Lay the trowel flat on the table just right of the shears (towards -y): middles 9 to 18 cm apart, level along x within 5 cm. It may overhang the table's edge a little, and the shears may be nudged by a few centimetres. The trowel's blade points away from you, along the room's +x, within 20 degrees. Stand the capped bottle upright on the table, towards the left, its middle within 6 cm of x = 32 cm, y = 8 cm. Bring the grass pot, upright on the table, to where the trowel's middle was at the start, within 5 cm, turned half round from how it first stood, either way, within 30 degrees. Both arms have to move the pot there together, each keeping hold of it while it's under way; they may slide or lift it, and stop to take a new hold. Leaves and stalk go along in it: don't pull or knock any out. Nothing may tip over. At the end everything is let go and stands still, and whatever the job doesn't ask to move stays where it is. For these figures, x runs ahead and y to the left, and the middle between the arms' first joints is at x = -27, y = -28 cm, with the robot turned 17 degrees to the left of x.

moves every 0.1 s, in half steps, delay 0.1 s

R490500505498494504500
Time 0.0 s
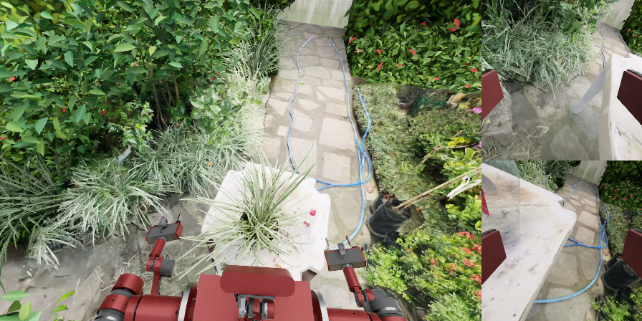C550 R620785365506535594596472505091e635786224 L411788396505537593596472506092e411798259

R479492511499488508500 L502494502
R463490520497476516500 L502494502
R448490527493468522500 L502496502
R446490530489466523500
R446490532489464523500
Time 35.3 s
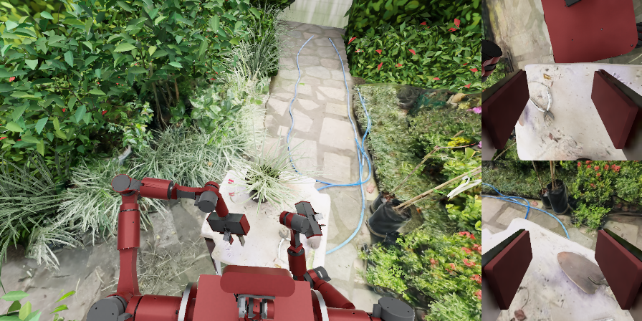C550 R599766379571565529522518404049e569778314 L498747345532589467413541528050e397677370

hold
hold
hold
hold
hold
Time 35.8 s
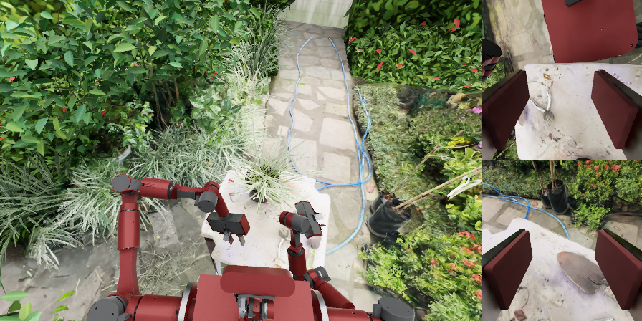C550 R599766379571565529522518404049e569778314 L498747345532589467413541528050e397677370

hold
hold
hold
hold
hold
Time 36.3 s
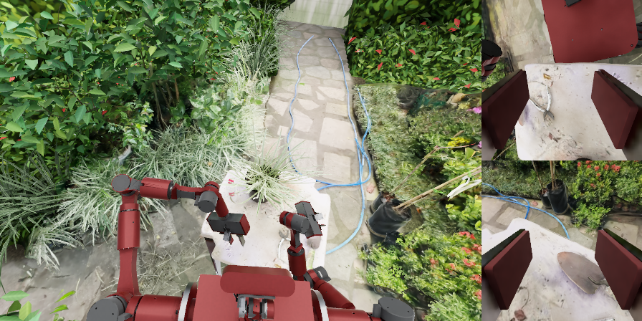C550 R599766379571565529522518404049e569778314 L498747345532589467413541528050e397677370

done
